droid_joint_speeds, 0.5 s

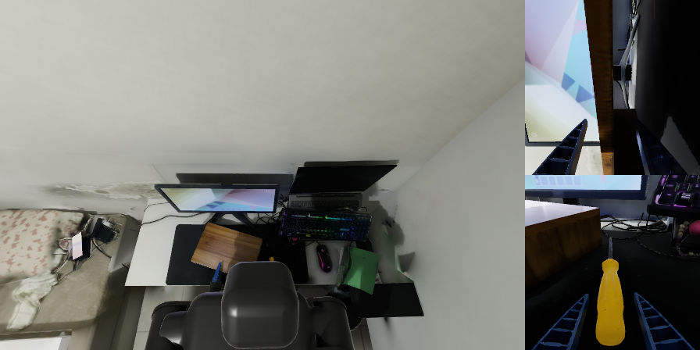R joints 30 -19 40 -78 153 44 65, 191 -106 12, 93 27 -26, 28 -96 1, 51. L joints 29 19 -39 -76 -152 60 21, 217 168 71, 99 -16 -1, -1 0 -100, 51. Camera 76 -38 1239, 48 -1 -87, -2 -100 0

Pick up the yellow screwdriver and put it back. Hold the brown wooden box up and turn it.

[-0.01, 0.00, 0.00, 0.02, 0.00, 0.01, 0.00, 0.50, -0.04, 0.03, -0.07, 0.00, 0.10, 0.02, 0.06, 0.50]
